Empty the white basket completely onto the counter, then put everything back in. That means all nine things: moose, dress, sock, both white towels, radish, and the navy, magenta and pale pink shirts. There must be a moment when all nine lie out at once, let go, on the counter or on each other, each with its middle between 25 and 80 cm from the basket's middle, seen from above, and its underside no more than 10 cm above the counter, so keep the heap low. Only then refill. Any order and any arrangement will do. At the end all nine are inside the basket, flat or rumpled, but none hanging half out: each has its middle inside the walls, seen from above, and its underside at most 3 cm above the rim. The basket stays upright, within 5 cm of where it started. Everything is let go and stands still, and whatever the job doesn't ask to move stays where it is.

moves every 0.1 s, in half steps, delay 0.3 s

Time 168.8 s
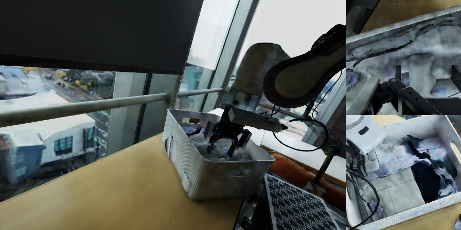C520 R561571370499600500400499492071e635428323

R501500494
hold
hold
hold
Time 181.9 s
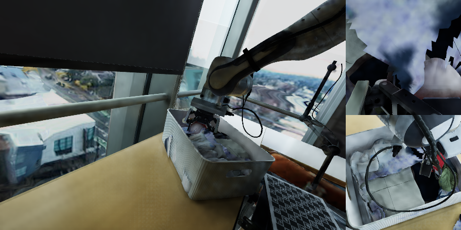C520 R552584421499600500405500530087e617454346

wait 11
R499460504
R499420504
R514372510500496498500
R530338514499494498500
R574340535499484498500
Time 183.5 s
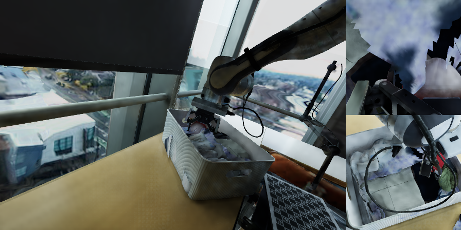C520 R552582421499600500404499530087e618452346

R609360552497478497500
R645402571497472497460
R664438578497470497460
R670472579497468497461
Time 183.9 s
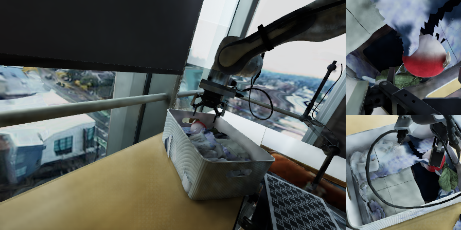C520 R555562426499600502403498525087e624445343

R666492576497466497472
R655522572495466497481
R646544569495466497491
R622582563496466499500
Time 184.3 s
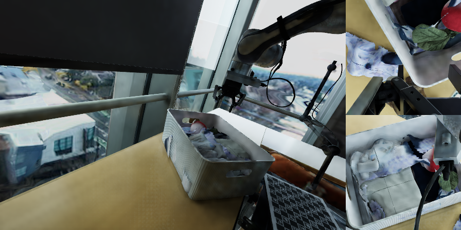C520 R579552442499600502401498510060e634440345

R602616561498466500500
R568632550498470501500
R542634539498474501500
R513606530499480504500
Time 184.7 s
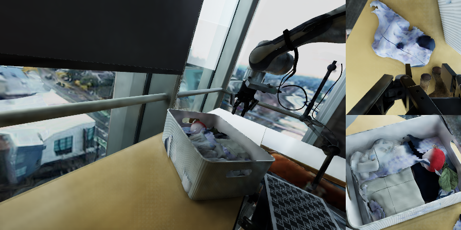C520 R604557453500600501400500493047e640442351

R496576526499486504500
R487540519501492504500
R484514517501496504500
R482500514
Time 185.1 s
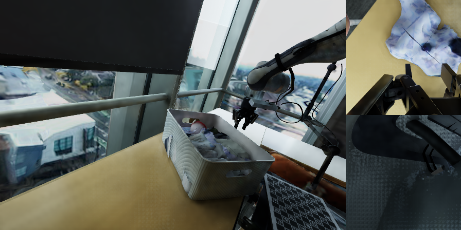C520 R614576457502600500402502480047e641450359

R485496511
R487498509
R488500505
R491502504
